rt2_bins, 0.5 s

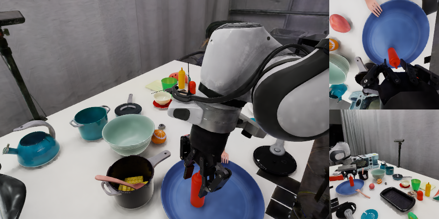R 467 313 86, 6 17 -98, -94 33 0, 54. Camera 311 588 487, 56 -63 -53, -76 -65 -3

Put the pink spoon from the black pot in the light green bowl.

0 128 128 128 128 128 128 97
